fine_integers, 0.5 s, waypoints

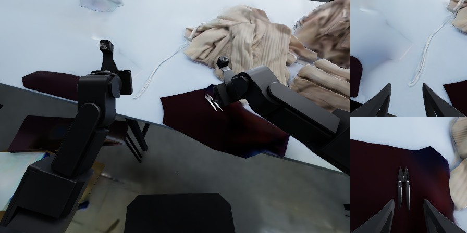R 556 -140 75, 40 18 -90, 41 -91 0, 43. L 588 192 135, 79 -1 -62, -1 -100 0, 47. Base. Camera 220 27 507, 51 -1 -86, -2 -100 0
55614,-14038,7457,-29057,-6190,-6737,4348,58793,19173,13530,28252,-160,13705,4650,0,0,0

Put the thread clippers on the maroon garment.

56343,-22222,14146,-28526,-4170,-10305,4540,58805,19131,13519,28242,-159,13529,4758,2,0,-1
